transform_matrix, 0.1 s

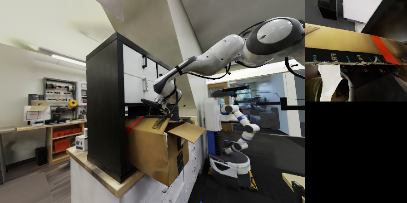R 768 93 221, 31 52 -80, 95 -10 31, 1. Camera 380 524 370, 57 -82 5, -82 -57 -5
matrix: -0.076 0.946 0.314 0.768 0.849 -0.104 0.518 0.093 0.523 0.306 -0.796 0.221; gripper: 0.001

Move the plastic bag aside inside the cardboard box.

matrix: -0.067 0.951 0.301 0.730 0.849 -0.104 0.517 0.082 0.523 0.291 -0.801 0.236; gripper: 0.000
